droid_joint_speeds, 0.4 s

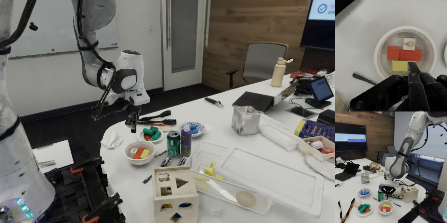R joints 5 21 19 -146 -4 167 68, 397 214 175, -4 11 -99, 68 74 6, 0. Camera 136 -520 645, 46 77 -44, 86 -52 -1

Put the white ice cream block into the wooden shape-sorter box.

[0.21, 0.27, -0.17, 0.04, -0.13, 0.34, 0.23, 0.51]
